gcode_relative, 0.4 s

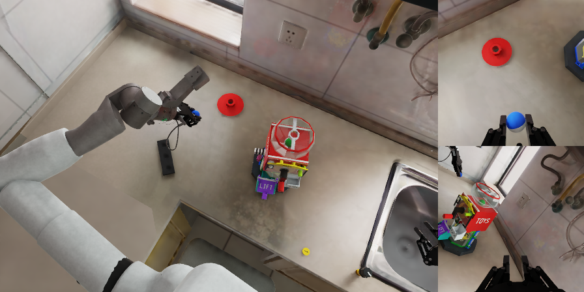R 411 -339 326, 56 83 -8, 71 -42 56, 16. L 471 313 222, 53 -19 -82, -42 -91 -6, 27. Camera 99 26 1024, 36 19 -91, 47 -88 0

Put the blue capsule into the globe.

T2 G91 G1 X28.8 Y-77.9 Z50.8 A-3.6 B-8.7 C-5.1 S0.0
